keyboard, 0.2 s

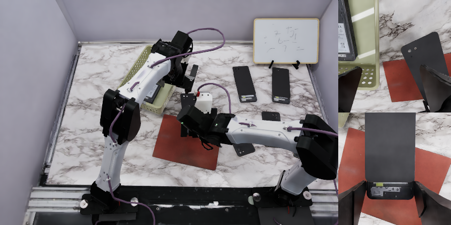R 76 845 409, -12 72 69, 99 9 8, 76. L 5 807 568, 14 93 34, 94 -3 -34, 92. Camera 940, -2 87 49, 100 2 0

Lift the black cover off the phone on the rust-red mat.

R> a11 f4 s18 e3 x14 L> d19 s15
